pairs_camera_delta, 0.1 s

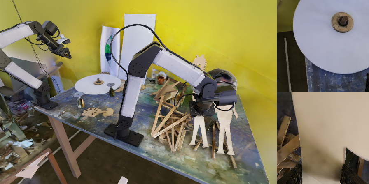R 301 109 678, 23 45 86, 97 -4 -24, 41. L -514 -255 967, 34 47 82, 82 29 -50, 92. Camera 535, 0 -87 -50

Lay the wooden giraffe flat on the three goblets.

R: position x=-1 y=-2 z=-3 rotation rx=+0.0 ry=+0.0 rz=-0.2 grip=-41 | L: position x=+0 y=+2 z=+0 rotation rx=-0.5 ry=-0.3 rz=+0.2 grip=+1
